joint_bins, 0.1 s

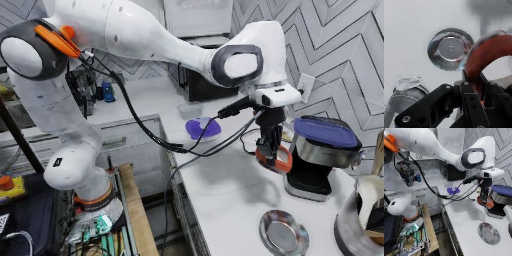R joints -20 -4 -7 -112 -19 119 45, 496 -323 225, 2 -33 -94, 91 41 -13, 12. Camera 139 -568 602, 35 74 -57, 90 -44 -2

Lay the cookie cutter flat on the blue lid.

130 126 128 130 133 128 112 0
